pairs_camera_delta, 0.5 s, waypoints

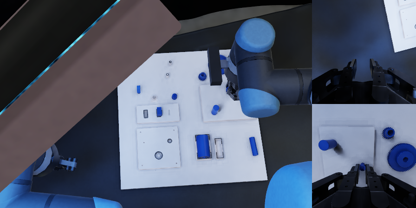R 204 -45 1086, 0 33 94, -4 -94 33, 12. L -220 127 867, 2 23 97, 98 18 -6, 27. Camera 1058, 0 -33 -94

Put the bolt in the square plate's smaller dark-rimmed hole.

R: position x=-2 y=-17 z=-48 rotation rx=+0.3 ry=-0.1 rz=-0.3 grip=-12 | L: rotation rx=-0.1 ry=+0.0 rz=+0.0 grip=+1
